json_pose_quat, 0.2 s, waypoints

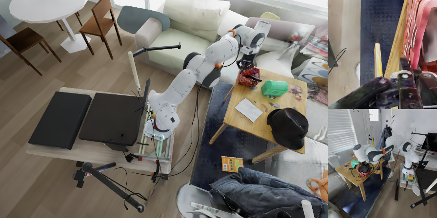R 521 430 613, 0 -25 -97, 99 -10 3, 4. Camera 68 -441 1499, -7 47 -88, 99 15 0
{"arm": {"position": [0.521, 0.430, 0.613], "rotation": [0.094, 0.736, 0.666, -0.082], "gripper": 0.004}}

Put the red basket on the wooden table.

{"arm": {"position": [0.527, 0.422, 0.609], "rotation": [0.097, 0.745, 0.655, -0.076], "gripper": 0.000}}
